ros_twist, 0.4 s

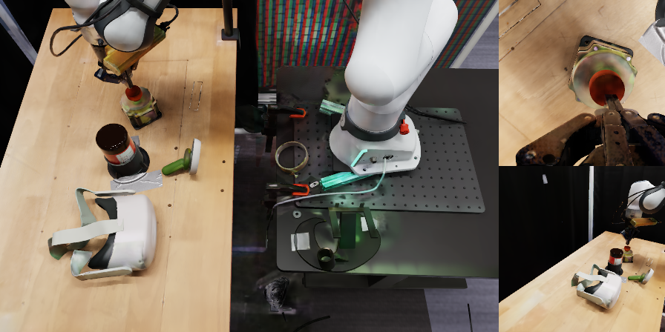R 576 -77 122, 0 0 -100, 58 82 0, 0. Camera 232 507 860, 4 -45 -89, -100 -7 0

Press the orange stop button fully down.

twist: {linear: {x: -0.012, y: 0.007, z: -0.023}, angular: {x: 0.00, y: 0.00, z: 0.00}}
gripper: {position: 0.000}
